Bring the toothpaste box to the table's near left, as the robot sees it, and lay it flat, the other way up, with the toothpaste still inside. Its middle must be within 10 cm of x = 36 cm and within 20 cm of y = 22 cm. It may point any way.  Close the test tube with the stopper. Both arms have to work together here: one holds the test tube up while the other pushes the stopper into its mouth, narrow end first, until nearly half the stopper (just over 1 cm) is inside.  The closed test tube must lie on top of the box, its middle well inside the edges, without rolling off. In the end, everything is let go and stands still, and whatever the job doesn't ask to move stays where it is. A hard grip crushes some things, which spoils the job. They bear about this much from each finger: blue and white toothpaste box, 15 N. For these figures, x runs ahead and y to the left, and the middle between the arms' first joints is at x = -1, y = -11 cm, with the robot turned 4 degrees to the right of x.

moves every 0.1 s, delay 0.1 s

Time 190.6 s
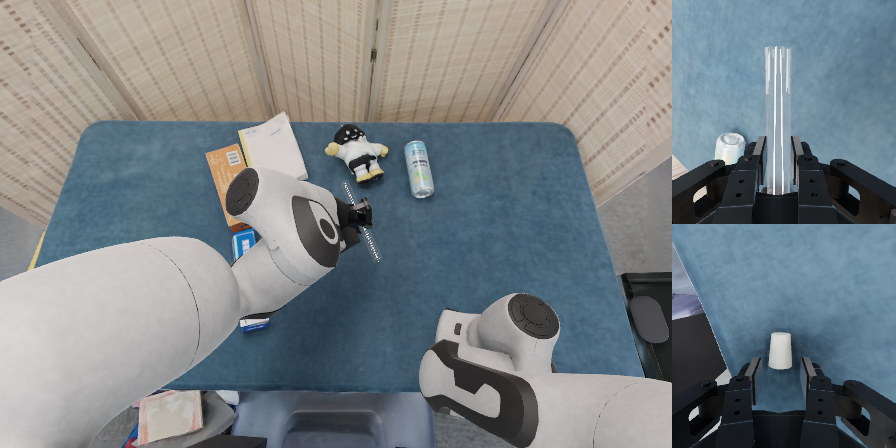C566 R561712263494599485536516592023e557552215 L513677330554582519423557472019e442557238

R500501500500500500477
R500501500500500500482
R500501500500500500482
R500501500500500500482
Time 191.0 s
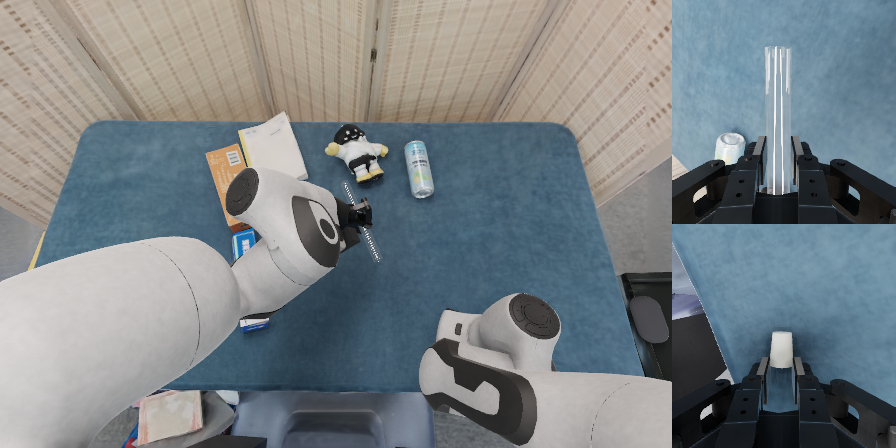C566 R561712263494599485536516592017e557552215 L513677330554582519423557472019e442557238

hold
hold
hold
R500499500 L501500499
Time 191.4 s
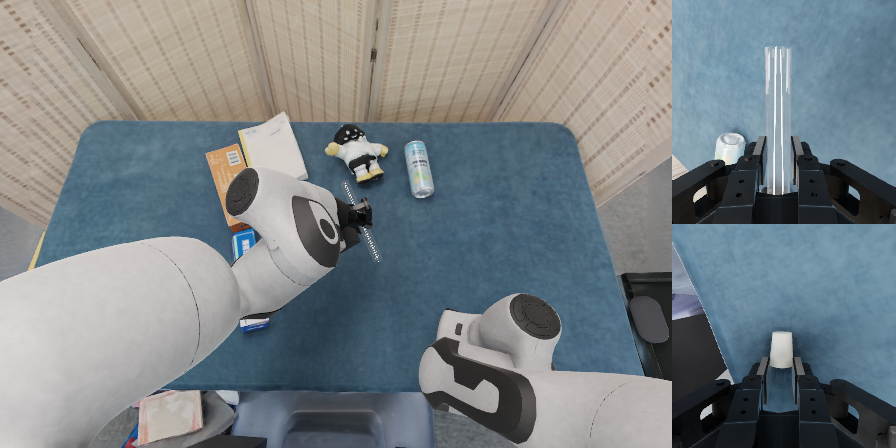C566 R561712263494599485536516592017e557552215 L513677330554582519423557472019e442557238

R500498500 L501500498
R500495500 L501500496
R500492500 L501500495
R501489499 L502499493
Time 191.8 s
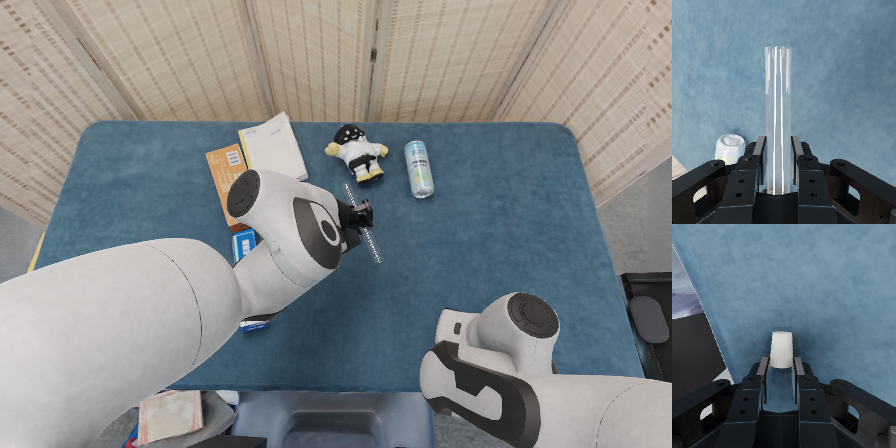C566 R561711263494599485536516592017e559551213 L513678329554582519423557472019e442557238

R501487498 L502498492
R500485498 L501498492
R499483499 L501499493
R493476504499507503490 L501499493
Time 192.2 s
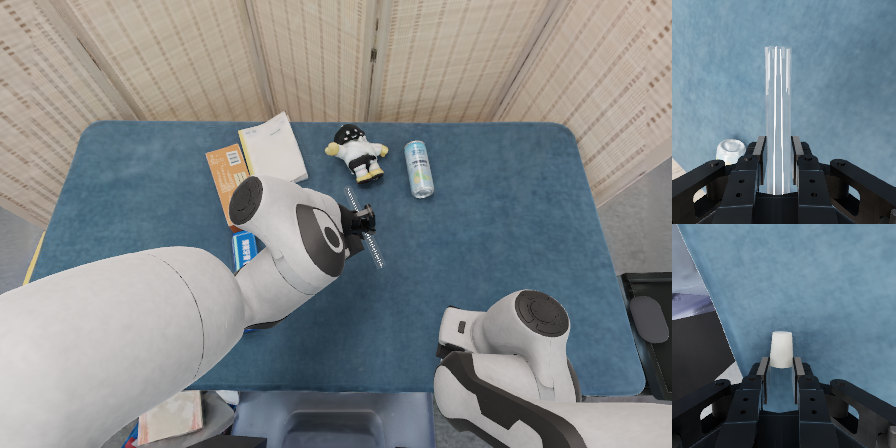C566 R561706263494599485536516592017e565550205 L514678327554582519423557472019e443557236

R488470509498514506490 L502499493
R476459517495522511490 L501498493
R470455522493528513490 L501498494
R462457527491530515490 L500499495
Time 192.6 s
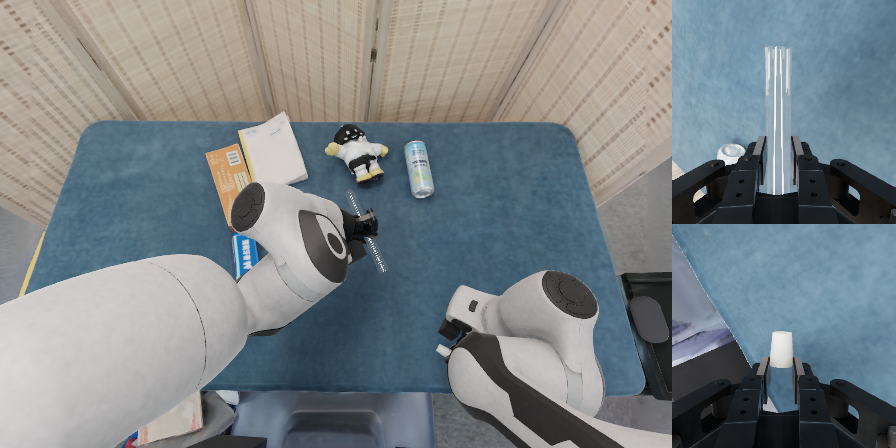C566 R554693268479597485556524579017e572551193 L515678324554582519423557472019e443556235

R460463528489530515490 L500499496
R457475531488528515490 L501499497
R457482535487526514490 L501499496
R465492535490518510490 L501499496
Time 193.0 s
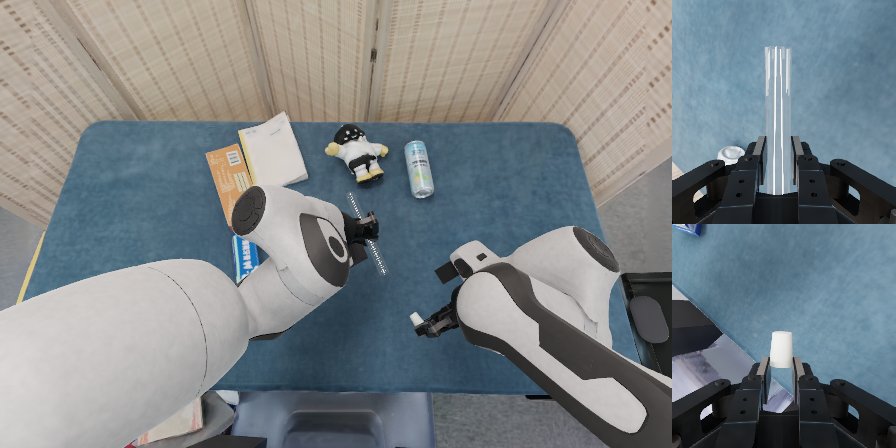C566 R537679280453587485576549543017e572551195 L515678323554582519423557472019e443556234

R474495534494511506490 L500499496
R486497526498505503490 L500498497
R493498519 L500499497
R498500509 L500499497
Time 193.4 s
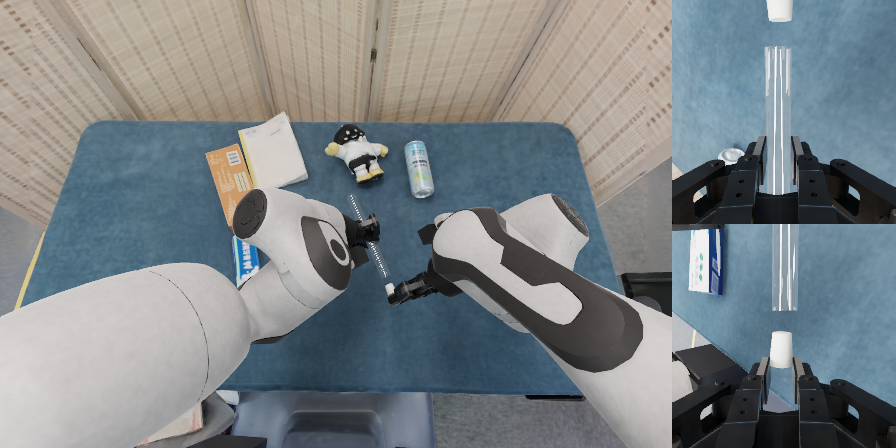C566 R527677292445582486577557528017e563550207 L516678322554582519423557472019e443556234

R500499505 L500499498
L499499499
hold
hold
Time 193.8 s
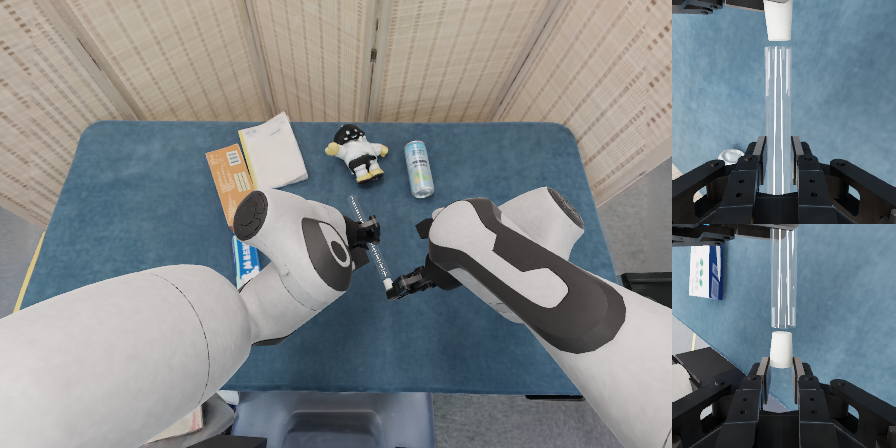C566 R526677294445582486577557528017e561551210 L516678322554582519423557472019e443556233

hold
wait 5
R499501500502500501490
R499502499504501501490
R499503502504501501490
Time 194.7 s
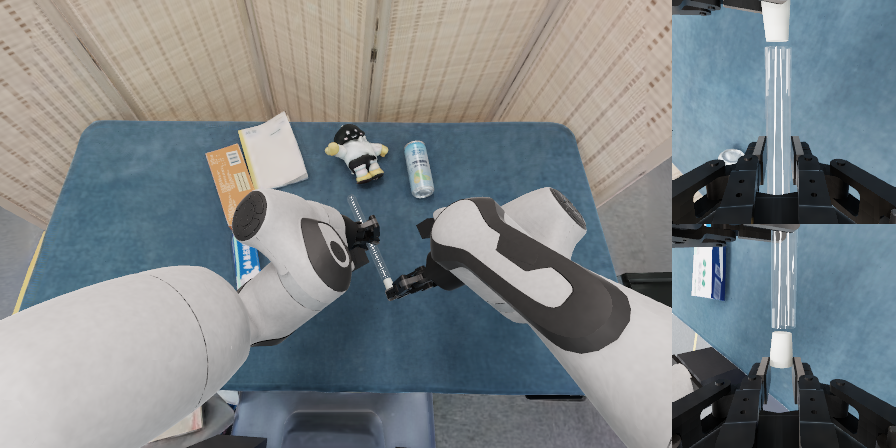C566 R526677294444582487577558529017e561551210 L516677322554582519423557472019e443555233

R498502505
R497501510
R496501510
R497501509
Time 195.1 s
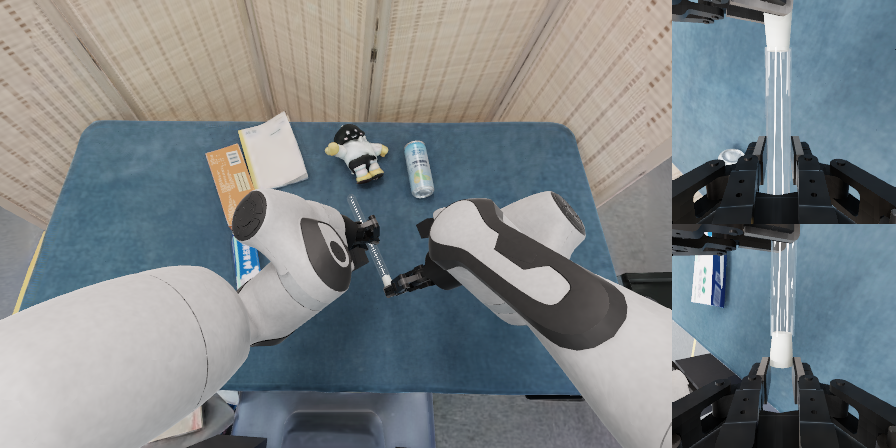C566 R525677296443581489576557530017e560551210 L516677322554582519423557472019e443555233

R498500508
R498500508 L502499499
R498500507
R497501509 L502500498
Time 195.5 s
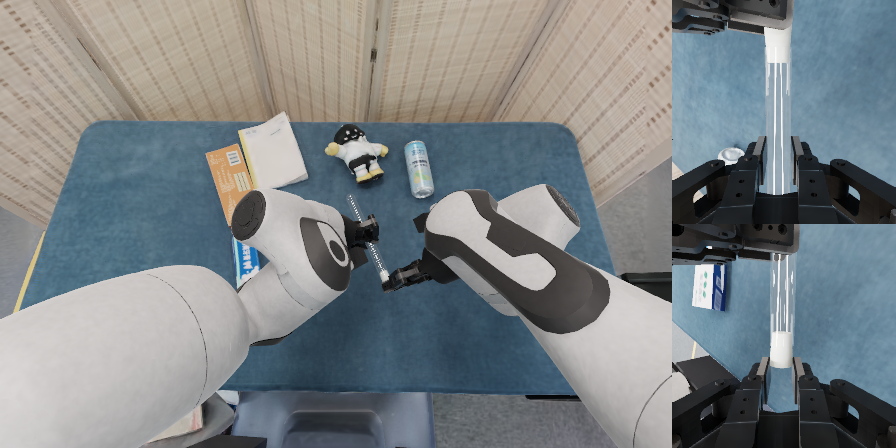C566 R524677298443581489576558530017e558551213 L515677322554582519423557472019e443555233

R497501510 L502500497
R498501509 L503500496
R499501508 L505500495
R500500507 L506500494
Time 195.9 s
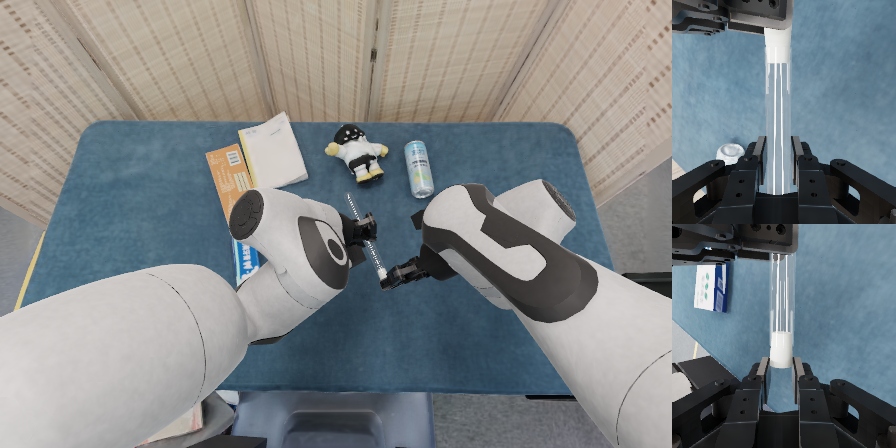C566 R524677299443581488576558530017e556551214 L514677323553582520423557472019e443555233

R500500507 L506501494
R500501507 L506501494
R500501507 L506501494
R500500507 L506501494
R500500507 L505500494
R500500507 L505500494
R499500507 L505500494
R500500507501501499526 L505500494
R500500507501501499526 L505500494
R500500507501501499526 L505500494
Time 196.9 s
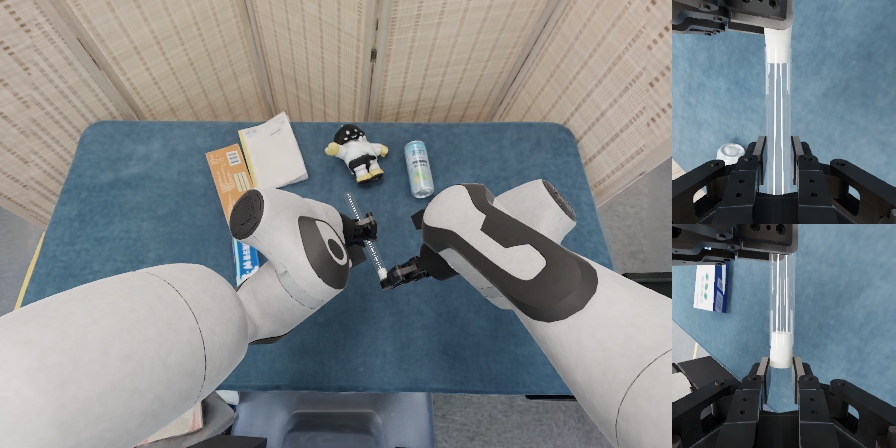C566 R524677300443581489576558530025e556551214 L516677322554582519423557472019e443555233

R499501502500500500518 L500500499
R502498499500500500510 L498501502
R505494501
R513484502501500499500 L492502499500500502490
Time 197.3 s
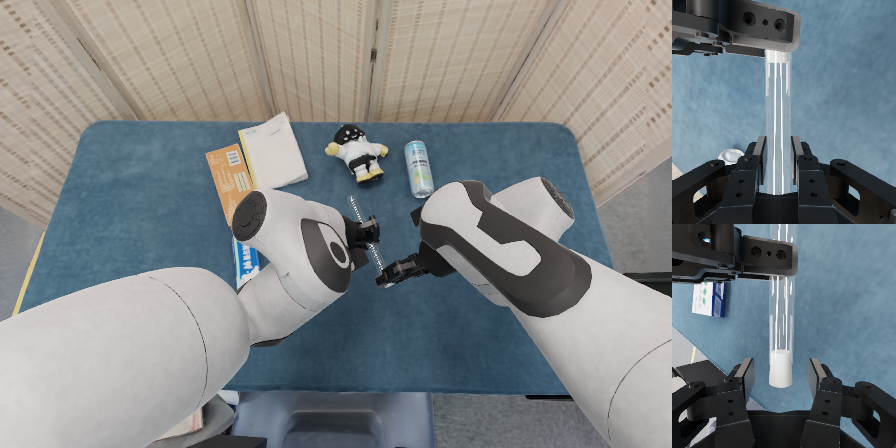C566 R524677301443581489576557530043e556551214 L516677321554582519423557472019e443555233

R519477502500500497500 L485504498499500504490
R524477501501500488500 L465508494497501509490
R525484500503500479500 L453510491495501513490
R522495499505500469500 L443512489494501515490
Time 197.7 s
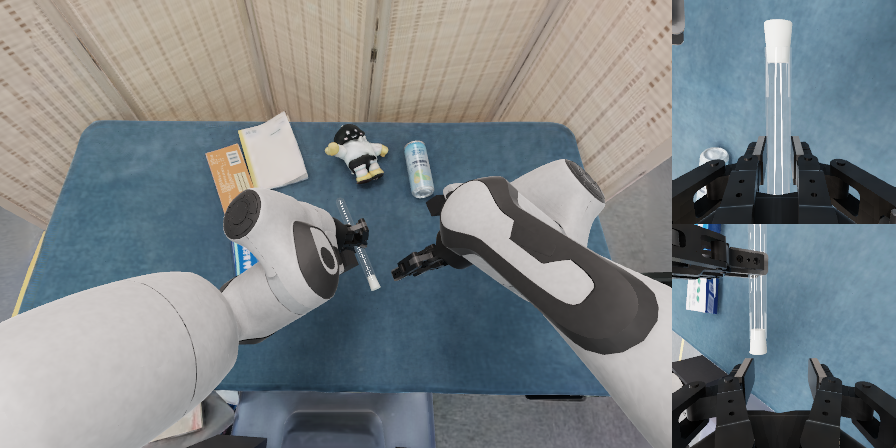C566 R533668303457590492584544531043e563550207 L503681319545588515417547471019e441554230

R523500497506500464500 L444511489495501515490
R521502498505500469500 L445512489495501515490
R515499499504501478500 L443512489494501516490
R510499500502501490500 L443512490494501516490
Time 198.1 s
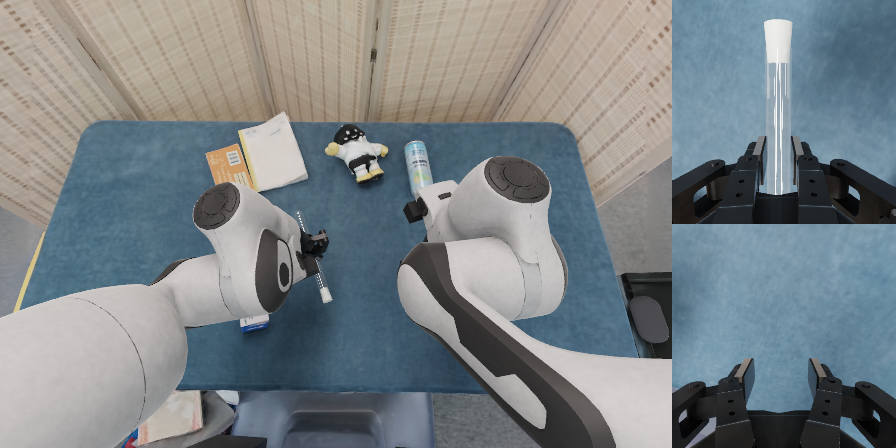C566 R540669302494600498594507533043e564550200 L483685315528596509409529470019e438552226

R506499500501500496500 L443511491495501516490
R502499500 L445511490495501515490
L445511490495501515490
L457508493496501512490
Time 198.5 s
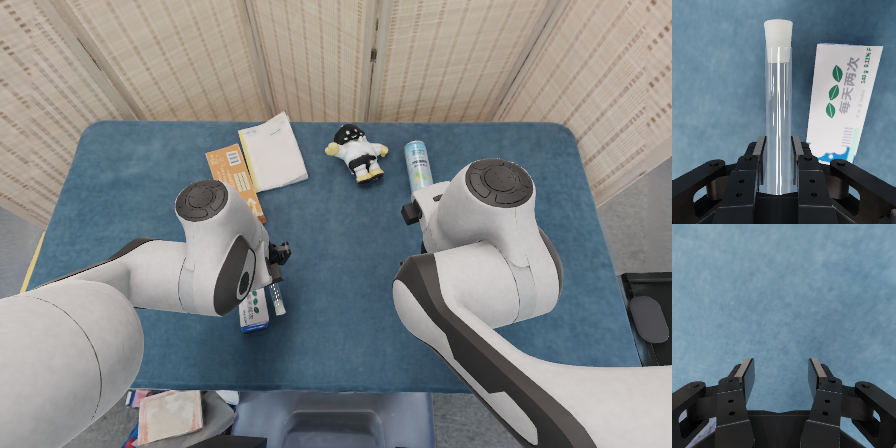C566 R541669302500600499594500533043e563550200 L460690311506600500405506470019e435552225

L468506495497500509490
L487504497499500504490
L495502500
hold
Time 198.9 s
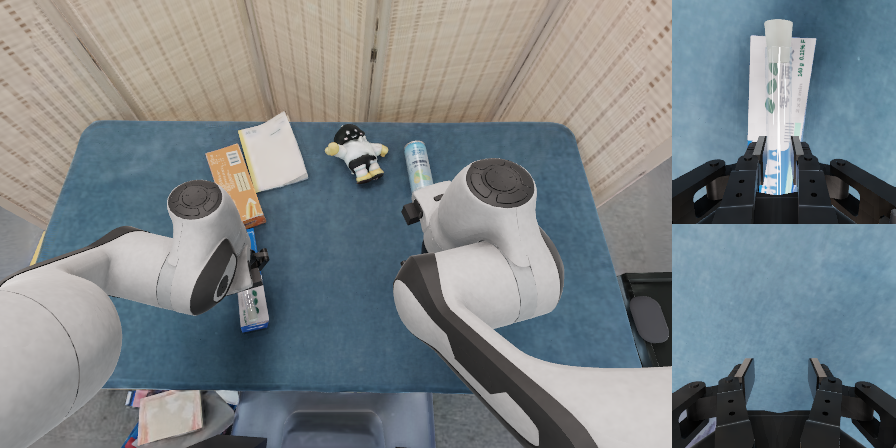C566 R542669302500600500594500533043e563550200 L448692308496600496405495470019e433552226

hold
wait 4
L500504502
L499508503500501500490
L499515505499502500490
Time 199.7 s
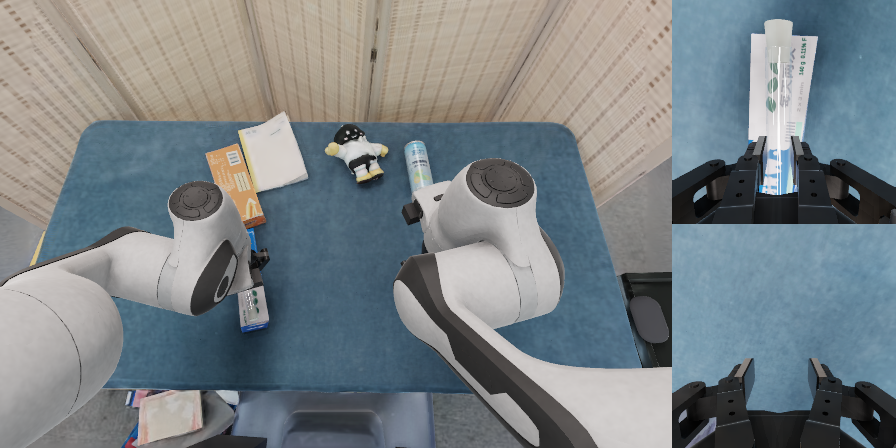C566 R542669302500600500594500533043e563550200 L449693309496600497405495471019e433552227

L498517505500502500490
L498514504
L499510502
L499505500
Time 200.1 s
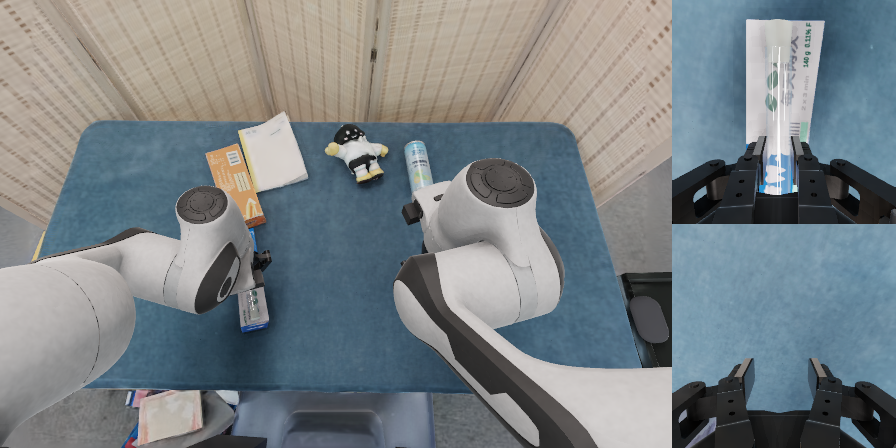C566 R542669302500600500594500533043e563550200 L448700310496600497404495473019e433554233

L499503501
hold
hold
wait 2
L500500500500500500525
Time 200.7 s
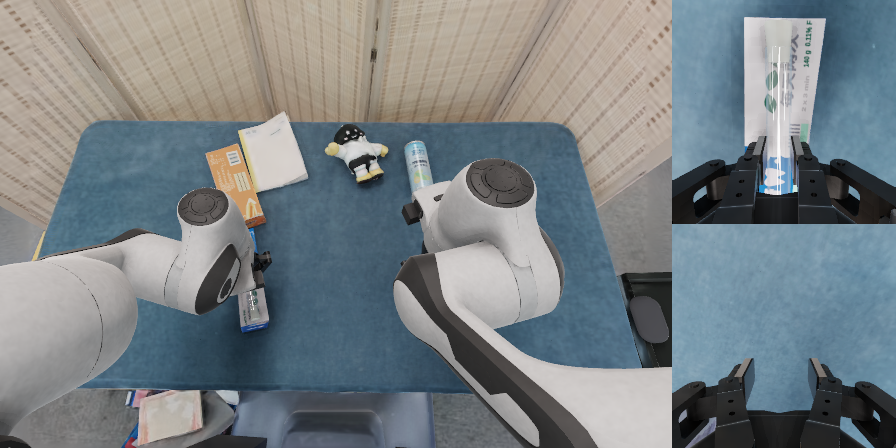C566 R542669302500600500594500533043e563550200 L448701310496600497404495473019e433555234

L500499500500500500525
L500499500500500500525
L500499500500500500516
L500494499499500500508
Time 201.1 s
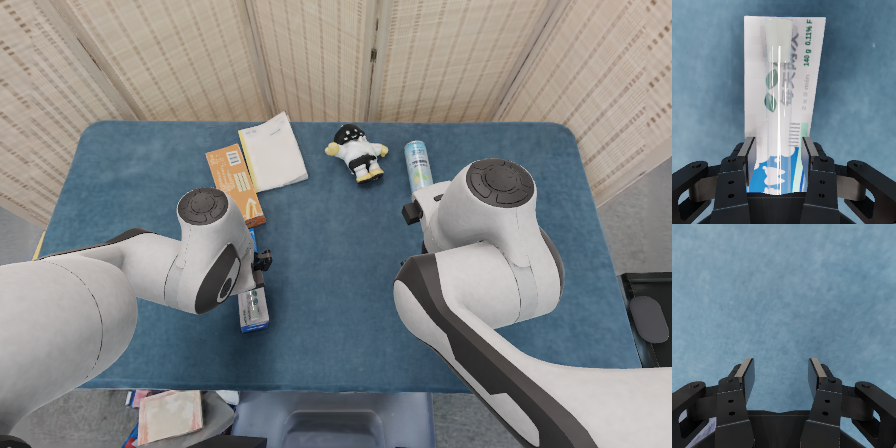C566 R542669302500600500594500533043e563550200 L448701310496600497404495473040e433554234

L500488499
L500472499
L501460499
L501456498
